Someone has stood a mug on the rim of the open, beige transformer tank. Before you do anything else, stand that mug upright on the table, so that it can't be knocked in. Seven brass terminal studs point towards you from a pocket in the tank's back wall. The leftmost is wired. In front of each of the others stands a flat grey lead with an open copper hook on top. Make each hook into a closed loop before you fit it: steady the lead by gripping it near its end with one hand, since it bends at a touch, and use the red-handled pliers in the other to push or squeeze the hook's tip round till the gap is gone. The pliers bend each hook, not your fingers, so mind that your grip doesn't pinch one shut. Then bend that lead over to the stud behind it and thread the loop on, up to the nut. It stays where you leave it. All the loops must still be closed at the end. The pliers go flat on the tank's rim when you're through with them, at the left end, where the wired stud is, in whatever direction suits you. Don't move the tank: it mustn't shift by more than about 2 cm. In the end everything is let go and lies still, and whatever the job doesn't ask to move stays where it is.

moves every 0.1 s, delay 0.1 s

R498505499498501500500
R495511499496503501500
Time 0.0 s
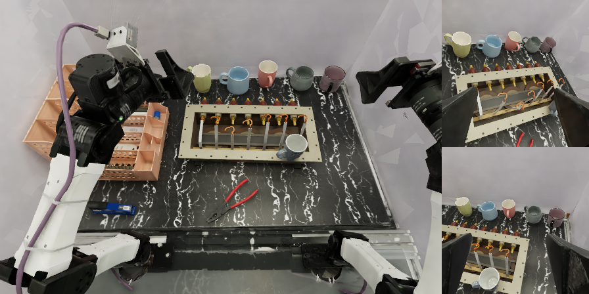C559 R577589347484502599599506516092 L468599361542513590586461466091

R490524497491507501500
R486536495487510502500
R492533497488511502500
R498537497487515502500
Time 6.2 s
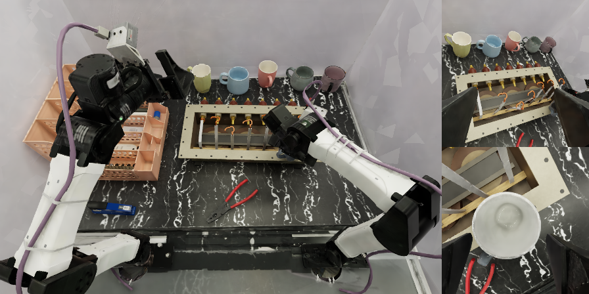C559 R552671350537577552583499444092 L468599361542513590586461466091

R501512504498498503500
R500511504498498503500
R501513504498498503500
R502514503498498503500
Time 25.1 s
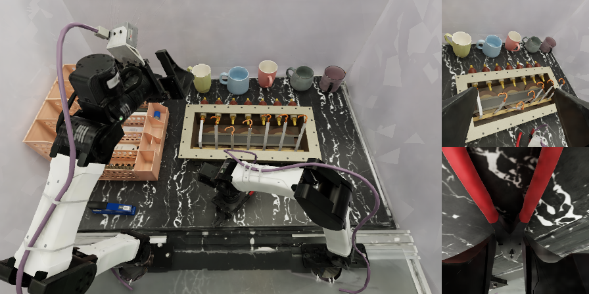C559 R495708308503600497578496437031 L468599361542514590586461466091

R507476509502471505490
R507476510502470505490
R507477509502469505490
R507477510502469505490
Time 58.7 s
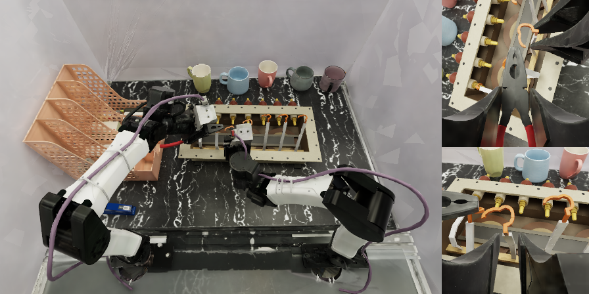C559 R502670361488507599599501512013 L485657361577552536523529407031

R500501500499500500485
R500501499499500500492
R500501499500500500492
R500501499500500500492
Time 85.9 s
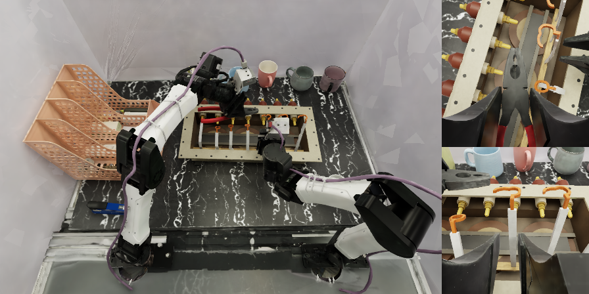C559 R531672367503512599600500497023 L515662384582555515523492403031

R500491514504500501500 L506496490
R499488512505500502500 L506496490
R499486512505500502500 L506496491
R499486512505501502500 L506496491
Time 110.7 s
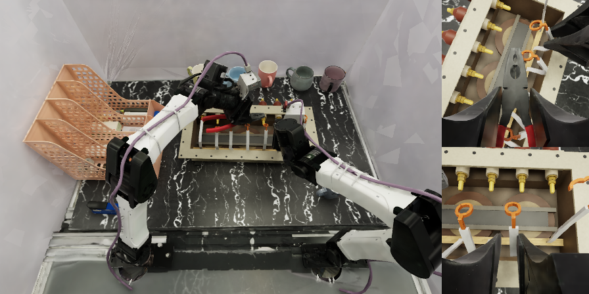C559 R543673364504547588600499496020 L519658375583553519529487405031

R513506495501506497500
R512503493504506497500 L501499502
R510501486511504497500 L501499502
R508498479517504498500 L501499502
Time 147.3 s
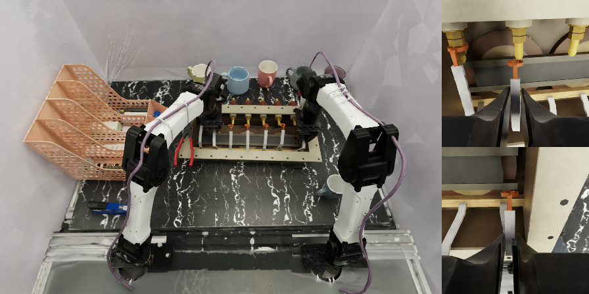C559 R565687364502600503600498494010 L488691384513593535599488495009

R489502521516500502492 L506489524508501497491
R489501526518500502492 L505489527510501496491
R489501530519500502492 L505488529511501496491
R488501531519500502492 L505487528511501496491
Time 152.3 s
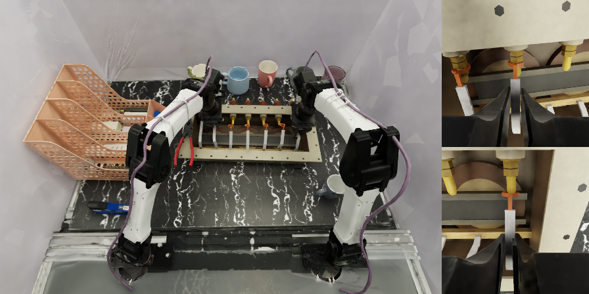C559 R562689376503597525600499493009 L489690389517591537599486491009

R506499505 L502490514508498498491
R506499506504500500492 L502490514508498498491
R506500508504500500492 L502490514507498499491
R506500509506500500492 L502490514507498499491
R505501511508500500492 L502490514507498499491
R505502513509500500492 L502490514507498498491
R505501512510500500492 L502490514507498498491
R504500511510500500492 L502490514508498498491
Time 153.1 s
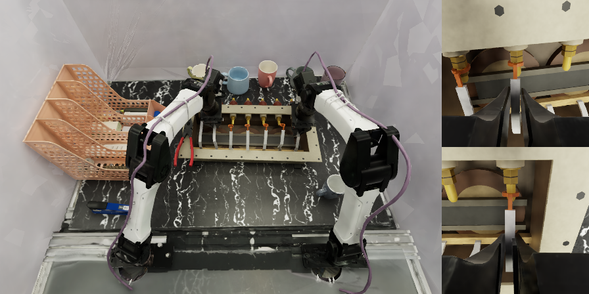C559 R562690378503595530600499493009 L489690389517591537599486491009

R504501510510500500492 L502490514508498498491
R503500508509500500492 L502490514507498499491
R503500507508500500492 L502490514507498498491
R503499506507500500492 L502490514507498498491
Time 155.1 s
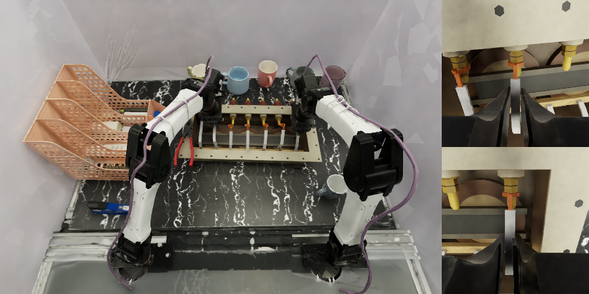C559 R562690380501593537600501494021 L488690391516590540599486492020

R503499499 L503500494
R506500497 L505501489496502500500
R506500497 L505502489496502500500
R505500497 L505502489496501500500
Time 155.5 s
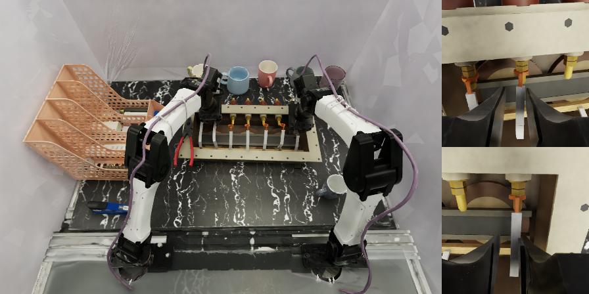C559 R561691380500593537600502494022 L487689393516590541599486492022

R504493496 L504498486496501500500
R504488495 L502494485496501500500
R504477489 L499483480497501500500
R503466483502501499500 L498473475499500500500
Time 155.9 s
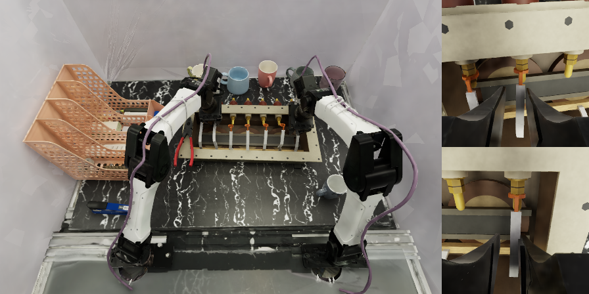C559 R561691378501593536600501494022 L487689391516591540599486492022

R502459478510501499500 L498467468506499501500
R501456476518500500500 L499461462514498501500
R501461473524500500500 L500461459521497501500
R500465480529500500500 L503461467528495500500
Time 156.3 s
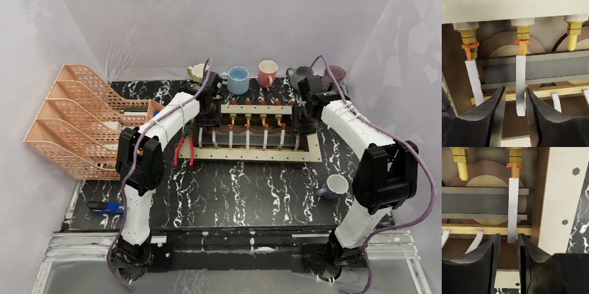C559 R562681367500588547600502496022 L486683378512588546599492489022

R499469486532500500500 L505465475532493499500
R497471488534500500500 L505470480533492498500
R496473487535500501500 L505474481533492498500
R495474485535501501500 L504476481534492497500
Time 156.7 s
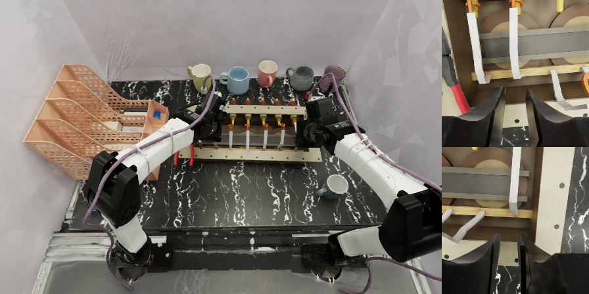C559 R561678357498573568600502500022 L486678366509574567599498489022

R495474484536501502500 L503477481534491497500
R494474484536501502500 L503477480535491496500
R486475492536502502500 L505476482535491496500
R479476499535503502500 L506477483535490496500
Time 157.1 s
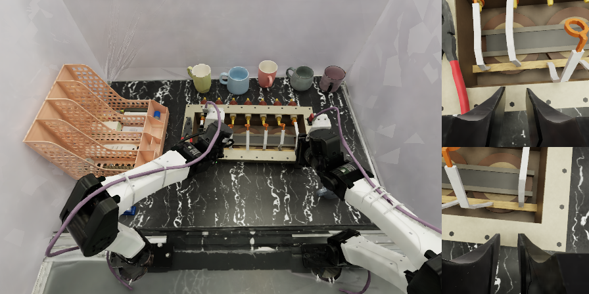C559 R557677348494550587600502506022 L488677357507552585600503491022

R471478510534503502500 L515479490534490496500
R470479515534504504500 L522481497534490496500
R482478517527506504500 L516483503526491495500
R490477521523507505500 L515490506523492497500
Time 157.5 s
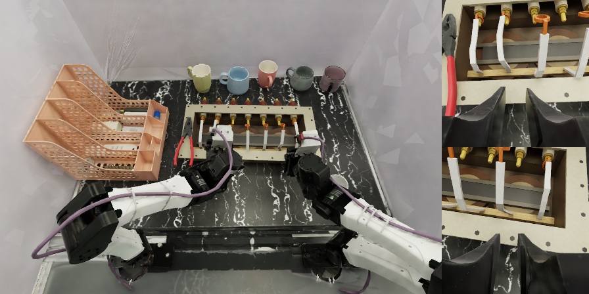C559 R547679348491531595599498510022 L496674354505529596600503494022

R496475522520507506500 L512493506519493498500
R496476522519505507500 L515494504519494498500
R497483515514503505500 L511496501514496498500
R499485512511502504506 L506497503511497498500
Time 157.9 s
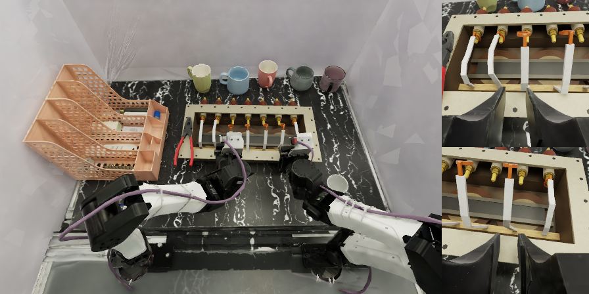C559 R546679353494520598600498506022 L501674355500513599600504499022

R501484511509503504506 L500495506510497498500
R501487511507503504505 L500498507508497498500
R502493509505502502500 L500503507507498500500
R503493508504502502500 L499503505505499500500
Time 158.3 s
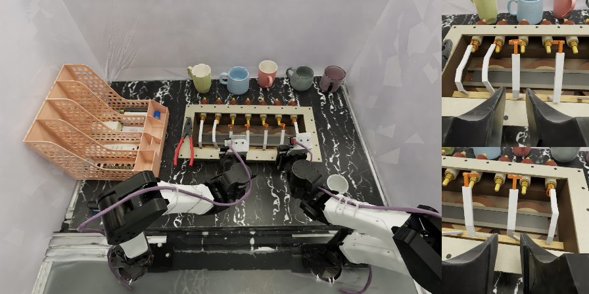C559 R545677355493514599600500507027 L503673358498505600600503502022

R504492507504502502500 L498502506505500499506
R503493505503502502500 L497501507504500499506
R502494504503502502500 L496502507503500499505
R502495504502502502500 L496504505
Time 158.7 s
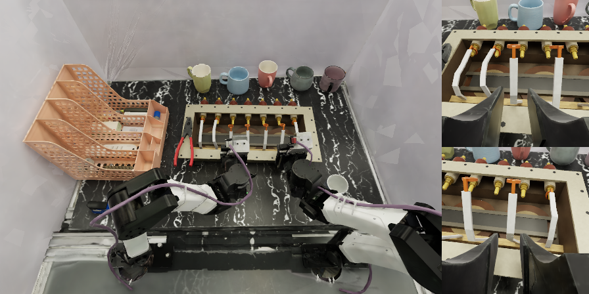C559 R545676356494513599600500506027 L502673359496501600600502504026

R503496504502502501500 L498504502
R503496503 L499504500
R503496503 L499505500
R502497502 L498505500
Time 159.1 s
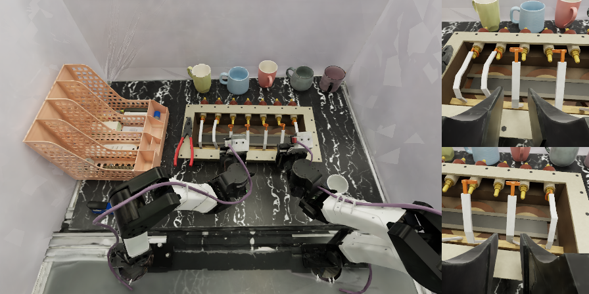C559 R545675356494511599600501506027 L502672360496500600600501504027

R501498501 L498506500
L498506500
L499505500
L500503500
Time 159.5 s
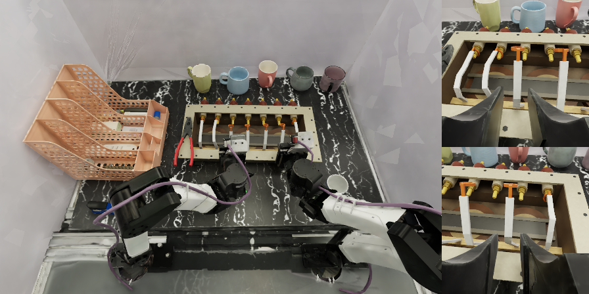C559 R546675356496511599600501504027 L501673360496500600600502504027

L501501500
hold
hold
hold
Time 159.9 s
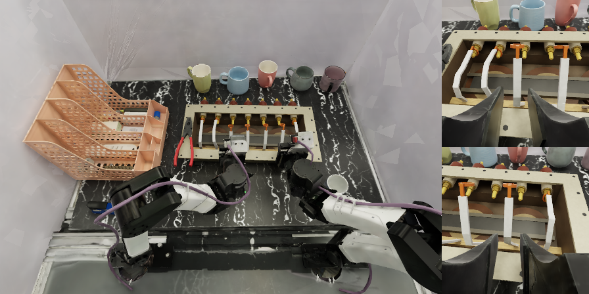C559 R546675356496511599600501504027 L502674360497501600600502503027

hold
R499498505502500502500 L501499503
R498496509503501504500 L501499507
R498496513503502504500 L501499511
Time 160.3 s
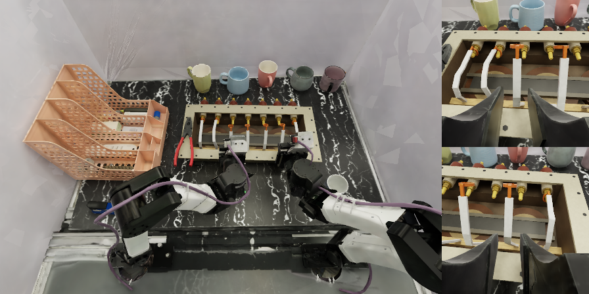C559 R545676357496511599600501504027 L501674360497501600600502503027

R498494515504501505500 L502499513
R498489516504501505500 L504497513500501499500
R497488512504500505500 L507494510
R496489511504499504500 L507493509
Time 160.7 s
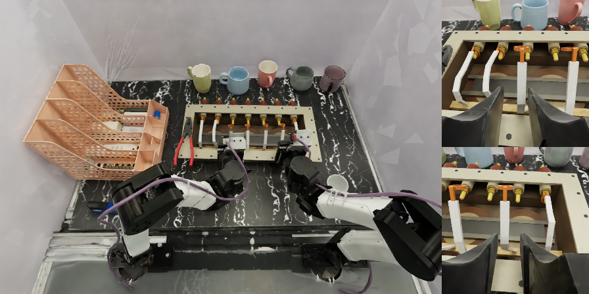C559 R546676361499510600600502501027 L500675364497501600600503503027

R495491510503498504500 L507495509
R496494512502498503500 L506496510
R495493511502498503500 L505497509
R495492509502498503500 L505497507
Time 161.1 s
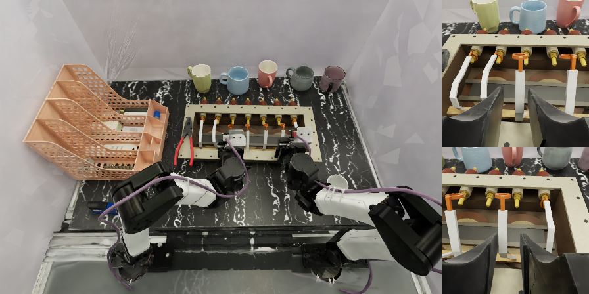C559 R547676363500509600600502500027 L501674366497501600600502503027

R494493506502498503500 L505497505
R495494504502498503500 L506496504
R496494504502498503500 L505496503
R496494503502498503473 L505496503500500499472
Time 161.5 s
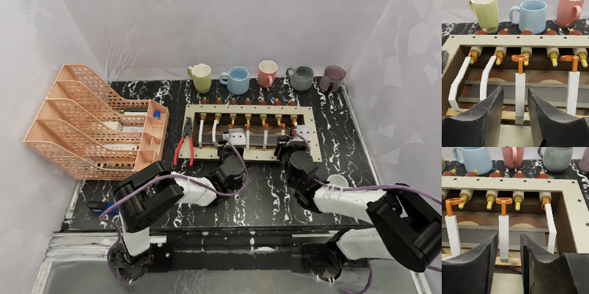C559 R546676364500509600600503500027 L501674366498501600600503502027

R496494503502498503473 L505496503500500499472
R496495503501498502482 L504497502500500499482
R499495503501499502491 L502497501500500499491
R499496502501499501491 L502498501501500498491
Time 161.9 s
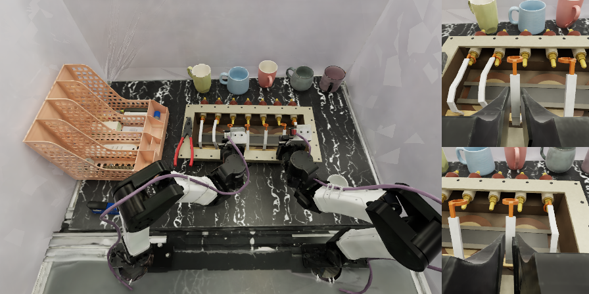C559 R546676364498508600600503502010 L501674367498502600600503502009

R499496501501500501491 L502498500501500498491
R499496501 L502498500
R499496500 L502498500
R499496500 L501498500
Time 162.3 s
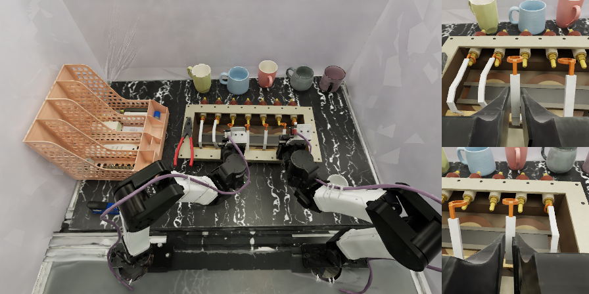C559 R545676365497509600600503502010 L502674367497502600600503503009

R499496500 L501498500
R498497500 L501498500
R499497500 L501498499
R499497500 L501498499
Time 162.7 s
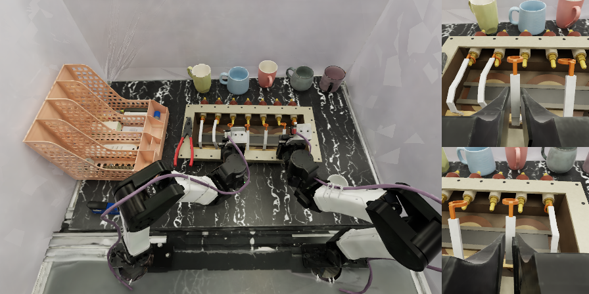C559 R545676365498509600600504502010 L502674367497501600600503503009

R500497501
R500497501
R500497501
R500497501
R500497501
R500497501
R500497501
R500497500
R500497500
R500497500
R500497500
R500497500
R500497500
R500498500
R500498500
R500498500
R500498500
R500498500
R500502500498500500491 L500502500498500500491
R500506499496500500491 L500505500496501499491
R501514499490500500491 L500513501490502499491
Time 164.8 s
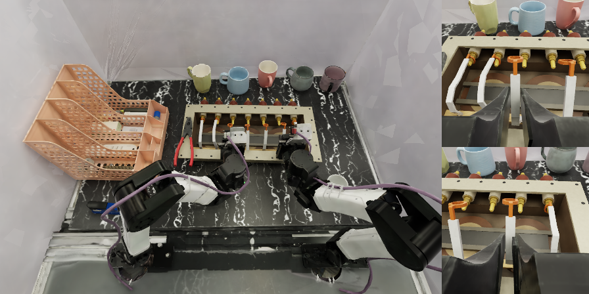C559 R546675365498509600600504501010 L501674367497501600600500503009

R501522498484500500491 L501520500484503499491
R501527498478499499491 L502525501478505500491
R501531498473499499491 L503529502474506501491
R501534497470498499491 L504532501472508502491
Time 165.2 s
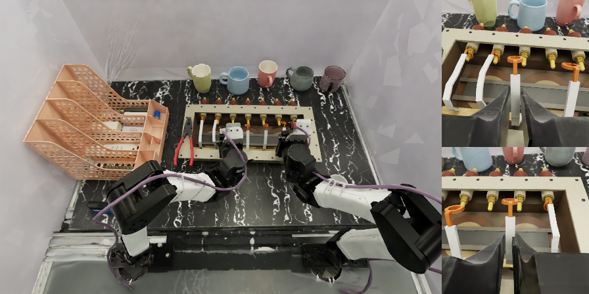C559 R546676368501521598600505498010 L501674370497513599600494503009

R502538495468497499491 L504535499470509502491
R502540491466496498491 L504539496468510503491
R502542488465496498491 L503542493466510503491
R502544484464497498491 L503543489465511504491
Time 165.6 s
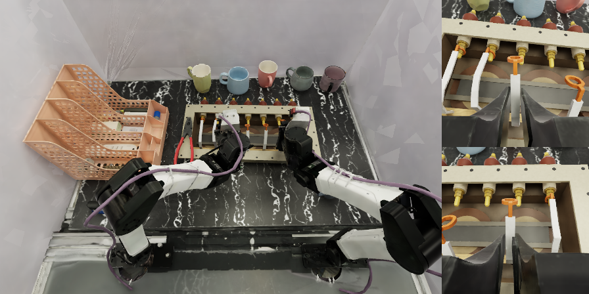C559 R546677370501537593600506497010 L501675374501528596599489502009

R503545480463497498491 L501545485464511504491
R503546475462497498491 L501545482464511505491
R504547471461497498491 L501544481464511505491
R505547469460497498491 L500544480464511505491
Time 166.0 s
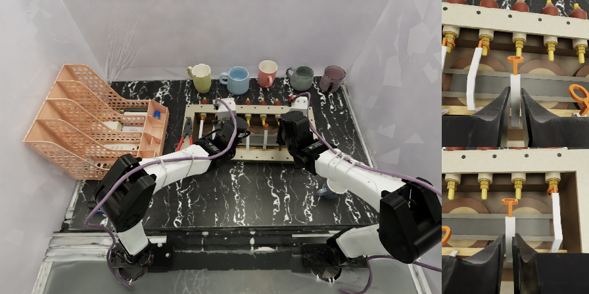C559 R546678372500557582600506495010 L502678377509549586599485498009

R505548466459497498491 L500543479463510504491
R506548465458497498491 L499543478463510504491
R507548463457497498491 L498542476463509503491
R508547462456498498491 L498542475463509503491
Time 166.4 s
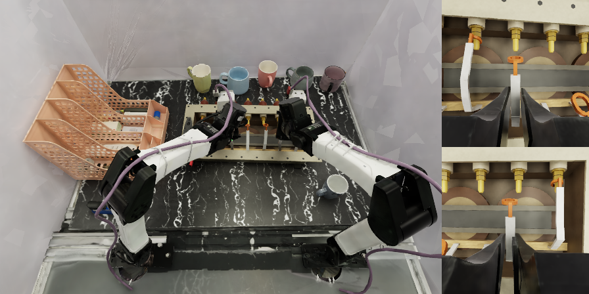C559 R546680374499573569600506495010 L503681379515567573598482496009

R509547460455498497491 L497541473463509503491
R510546459456499497492 L497540473463509503491
R510544457458499497492 L496539471463509503491
R511540458463499497492 L495537470463509503491
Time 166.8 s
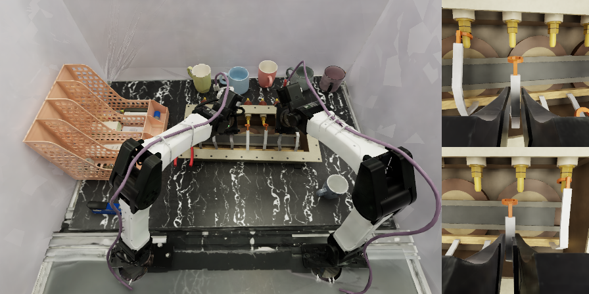C559 R545682376498584553600506495010 L504684380521580556597477495009

R512537460468499497492 L494535469463509503491
R513534463472499497492 L493532470466508504491
R513531466474499496492 L493529471469508504491
R513529470476499496491 L493525472475508505491
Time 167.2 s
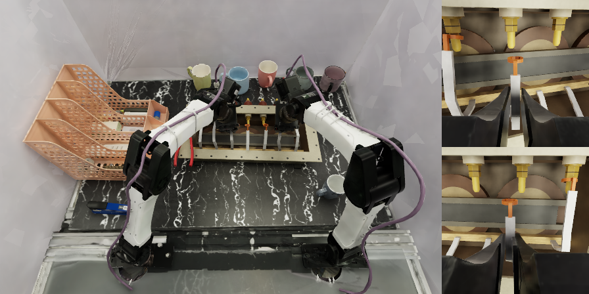C559 R545683377497588547600507494010 L504687381525588539596473498010

R513527473478499496491 L492522474479507506491
R513526476479499496491 L492519477483507506491
R513524478481499496492 L492517479485507507491
R512523477482499496492 L492516480487507506491
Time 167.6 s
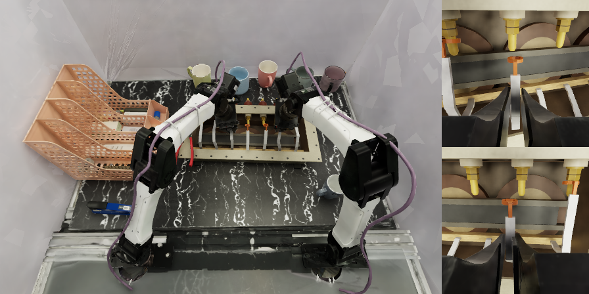C559 R545684379497590543600506494010 L504688382526591534596473499010

R512522476483499496491 L492515482488507506491
R512521476484498496492 L492513485489507506491
R512520476484498496492 L492513485490507506491
R512520475484499497491 L493511488491506506491
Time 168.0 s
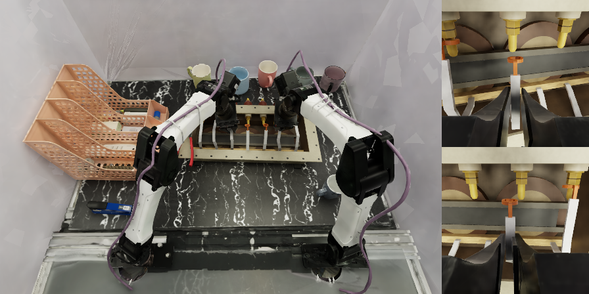C559 R545684379497591542600506494010 L504689382525592531597474499010

R512520475485499497491 L493510490492506505491
R513520474485499497491 L493510491492506505491
R513520474485499497492 L493509491493506504491
R512520475485499496492 L494508490493507504491
